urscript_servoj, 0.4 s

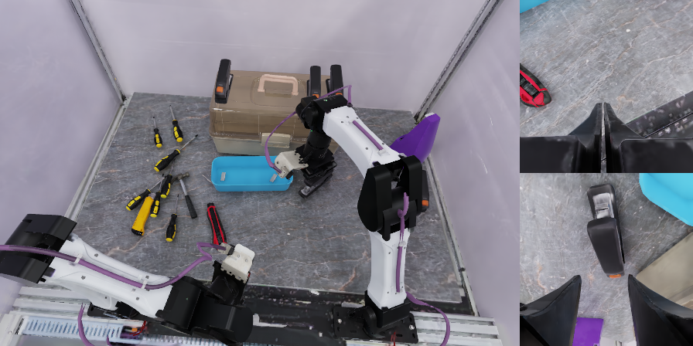R joints 23 122 111 -80 -4 -102, 387 -156 120, -5 7 -100, 81 59 0, 46. L joints -100 77 37 -18 -65 -55, 91 23 118, 84 -38 -38, -42 -91 -2, 0. Camera -127 -19 854, 55 3 -83, 7 -100 1
servoj([0.4047, 2.1258, 1.9308, -1.3964, -0.0734, -1.7812]) # right
rq_move(124) # right
servoj([-1.7536, 1.3376, 0.6403, -0.3199, -1.1266, -0.9514]) # left
rq_move(255) # left

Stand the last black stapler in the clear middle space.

servoj([0.4311, 2.0947, 1.8353, -1.3241, 0.0054, -1.8969]) # right
rq_move(123) # right
